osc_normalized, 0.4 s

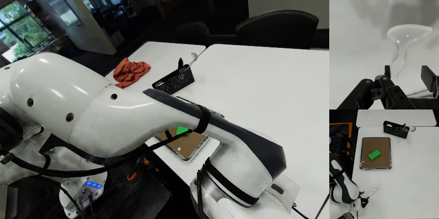R 380 -503 56, 43 36 -83, -64 77 0, 51. Camera 218 -623 642, 29 71 -64, 65 -64 -41

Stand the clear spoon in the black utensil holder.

[0.023, 0.020, -0.090, 0.003, -0.002, -0.008, -0.13]
